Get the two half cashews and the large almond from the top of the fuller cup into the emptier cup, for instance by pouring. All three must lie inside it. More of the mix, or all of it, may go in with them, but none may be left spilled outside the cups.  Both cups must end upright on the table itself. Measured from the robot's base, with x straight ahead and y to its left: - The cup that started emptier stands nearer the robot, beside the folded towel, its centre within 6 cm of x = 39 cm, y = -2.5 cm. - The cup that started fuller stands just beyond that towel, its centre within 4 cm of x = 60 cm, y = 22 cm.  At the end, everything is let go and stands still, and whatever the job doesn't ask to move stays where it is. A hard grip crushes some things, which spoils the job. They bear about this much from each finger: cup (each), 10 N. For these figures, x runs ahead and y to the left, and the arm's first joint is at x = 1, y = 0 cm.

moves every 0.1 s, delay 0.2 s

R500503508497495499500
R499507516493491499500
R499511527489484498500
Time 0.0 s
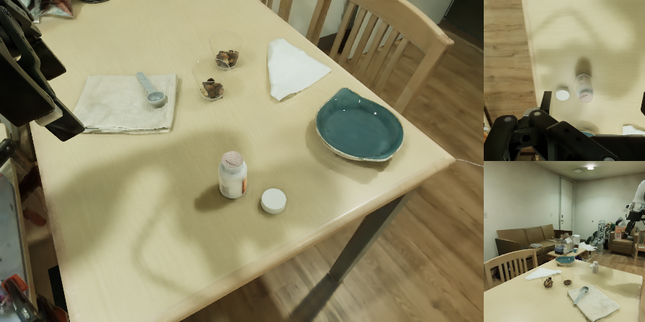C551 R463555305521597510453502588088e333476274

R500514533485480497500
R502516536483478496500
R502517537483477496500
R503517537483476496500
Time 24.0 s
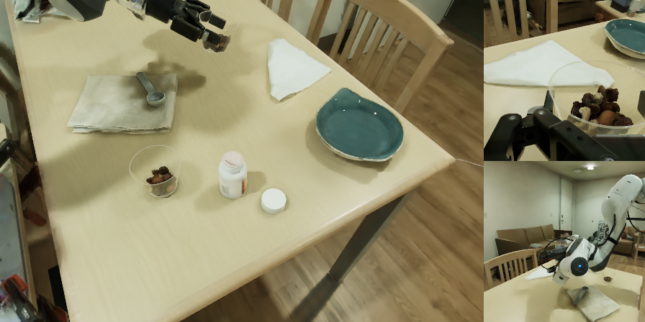C551 R495599415590542488493487401083e411487342

R487477452487501500500
R486476450486501500500
R485476444485501500500
R487478454488501500500
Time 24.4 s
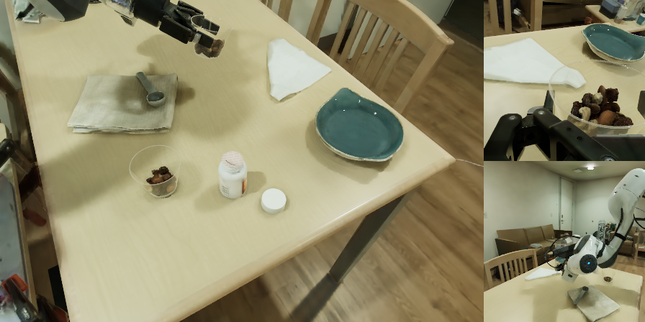C551 R492596404590540484493477403083e407481337

R487479452488501500500
R486479450487501500500
R485479445485502500500
R487481454488502500500
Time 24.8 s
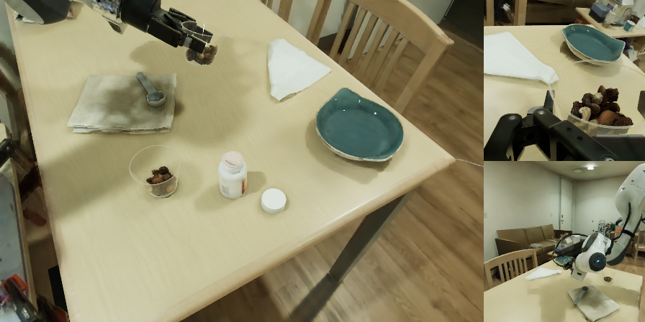C551 R489593393590539480493468406083e403476332

R487481453488501500500
R487481451487501501500
R486482445485501501500
R488483454488502500500
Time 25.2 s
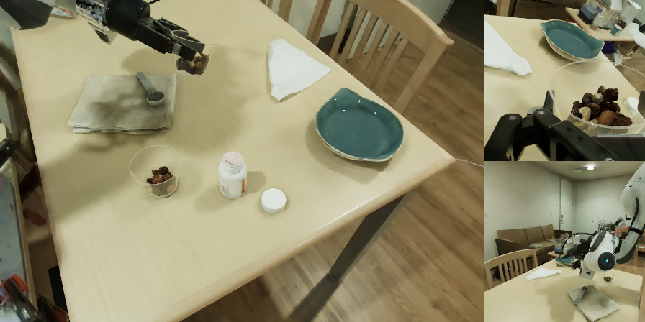C551 R485591381590537477493459409083e399472328

R487484453488501500500
R486485451487501500500
R485485446486501500500
R489485455488501500500
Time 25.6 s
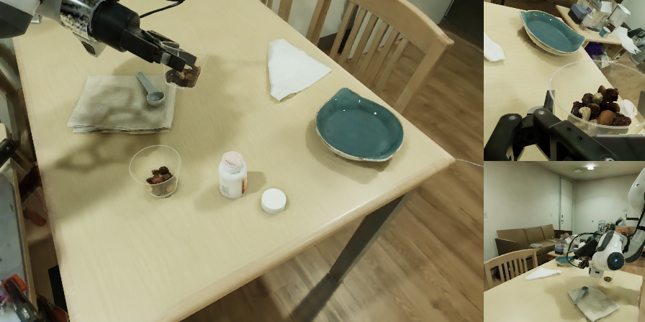C551 R482590370590535473493450413083e395469323

R489486455488501500500
R489487453487501499500
R488488448486501499500
R490489458488501499500
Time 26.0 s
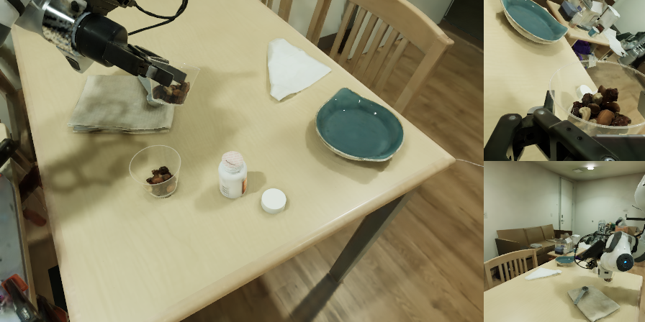C551 R479589358589533469493442419083e392467319

R490490457488500500500
R491490456487500500500
R490491450486499499500
R493490460488499499500
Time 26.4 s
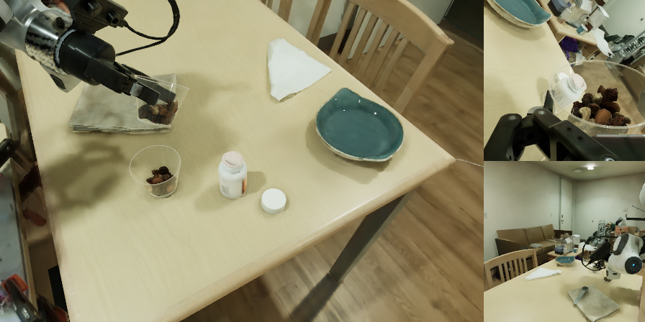C551 R475590346589531465493435424083e390466316

R493492459488499499500
R493493458487499499500
R493494456487499499500
R494494462488500499500
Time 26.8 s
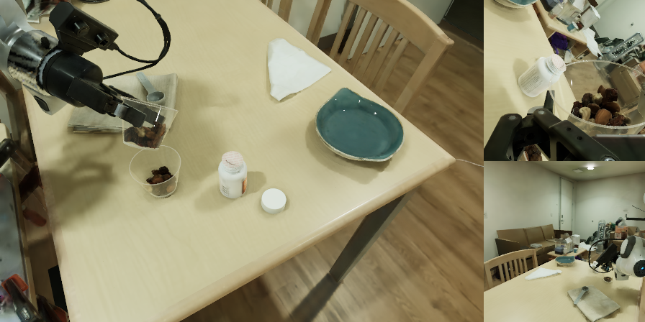C551 R472592334589528463493428431083e389465314

R495494467489500499500
R497494473490500499500
R498494476491499499500
R500494478492499499500
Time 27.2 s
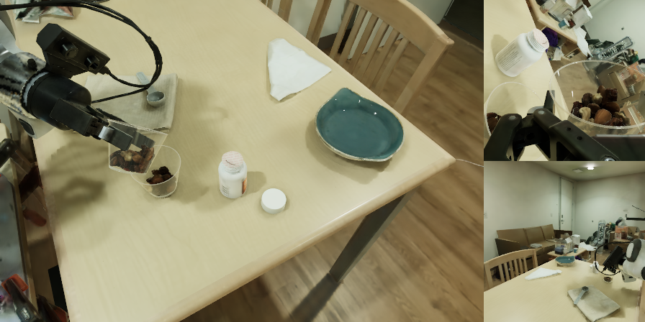C551 R469594324589524460494422437083e389465314

R501494481493500499500
R501494483493500499500
R502494485494500498500
R502495486494500498500
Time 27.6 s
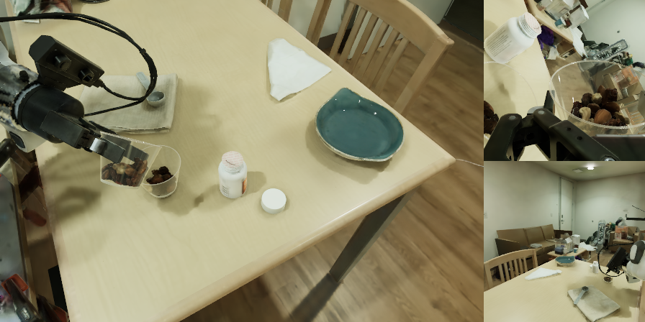C551 R467594319589523460494419441083e389465314

R502496486494500499500
R502496488495500499500
R503495490495500499500
R504494492496500498500
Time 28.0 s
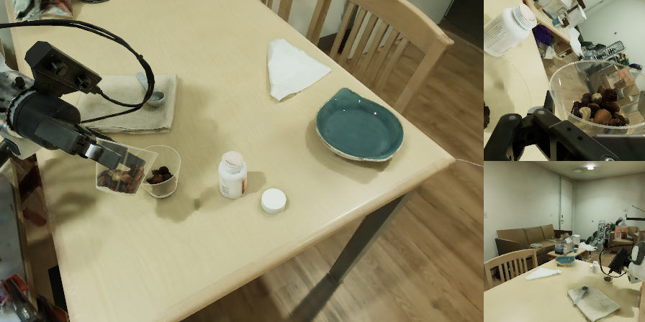C551 R466595316589522460495418443083e390465314

R504494494496500498500
R504494495497501498500
R504494495497501498500
R504494495497501498500
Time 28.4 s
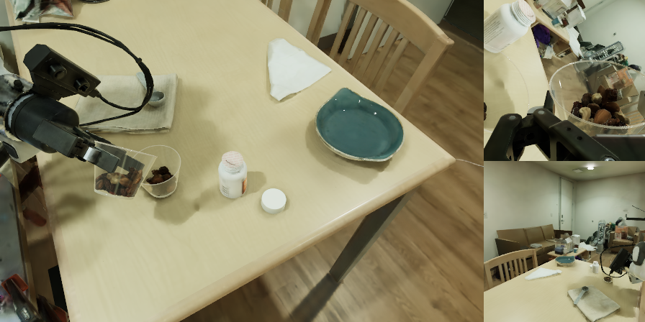C551 R466595315589522460495417444083e390465314

R504495496
R503497497
R502499499
hold
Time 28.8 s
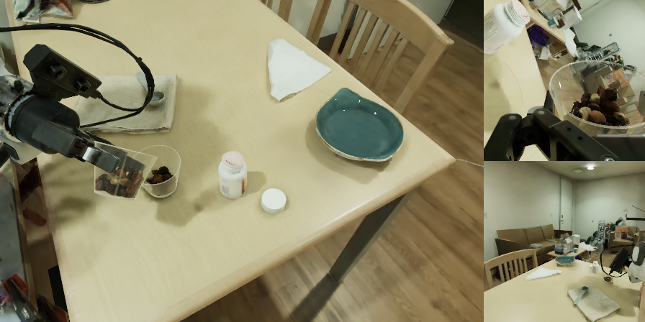C551 R467594314589519459493417445083e390465314

hold
R501500502
R501500502
hold
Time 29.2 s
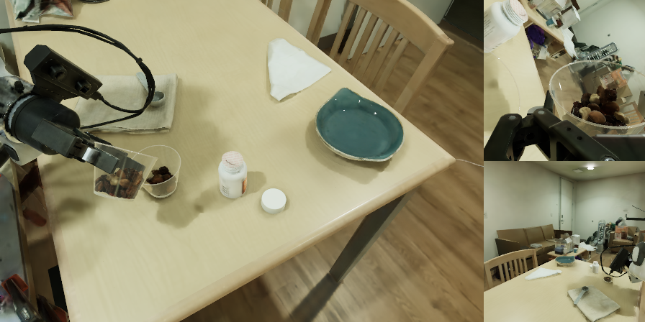C551 R467593314589519458493416446083e390465314

hold
hold
hold
hold
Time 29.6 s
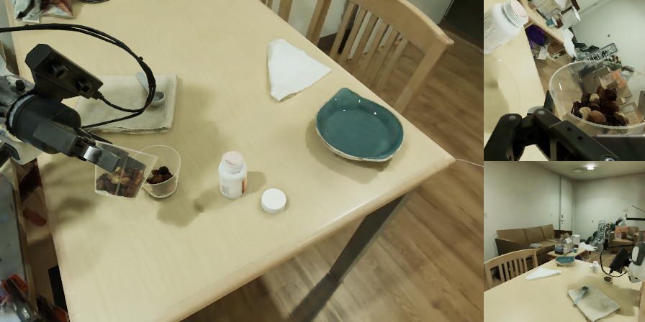C551 R467593314589519458493416447083e390465314

hold
R500500502494500502500
R500500504488500504500
R500499506481500506500
R499500507477501507500
R498501508474501508500
R497501510473501508500
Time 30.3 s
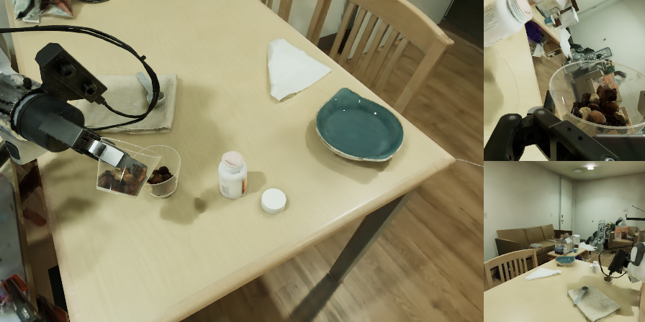C551 R468593315589517457497410457083e392466316

R497501512473500508500
R497500513472500508500
R497500513472500508500
R497500512472500508500
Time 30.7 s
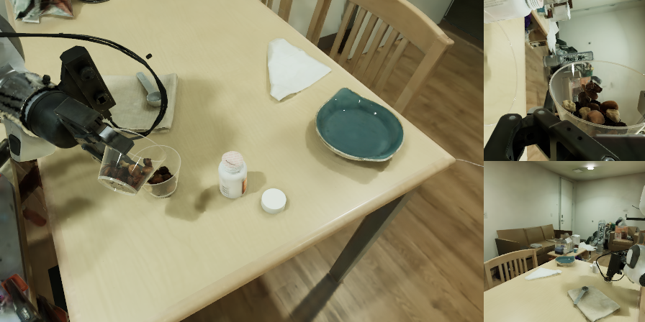C551 R469593316587513453505402483083e396468321

R496500511475501507500
R495500510477501506500
R495500509481501505500
R495500509484500504500
